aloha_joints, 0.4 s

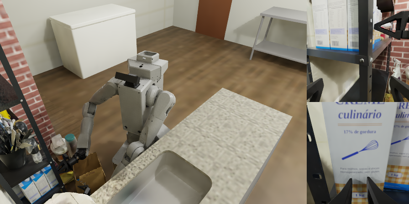R joints 2 -47 30 97 -39 20 -41, 598 -377 76, 97 -25 3, -25 -97 -1, 20. L joints 41 -12 -19 -8 19 -46 72, 638 -197 -8, 14 -97 21, -99 -15 -1, 89. Torso joints -599. Base. Camera 1118 636 1402, -72 -34 -61, -42 91 0
[0.708, -0.212, -0.324, -0.132, 0.329, -0.799, 1.262, 0.99, 0.029, -0.812, 0.526, 1.684, -0.689, 0.341, -0.721, 0.22, -0.599, 0.000, 0.000, 0.000]

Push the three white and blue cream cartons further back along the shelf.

[0.708, -0.212, -0.324, -0.132, 0.329, -0.799, 1.262, 0.99, 0.029, -0.820, 0.528, 1.677, -0.689, 0.340, -0.711, 0.22, -0.599, 0.000, 0.000, 0.001]
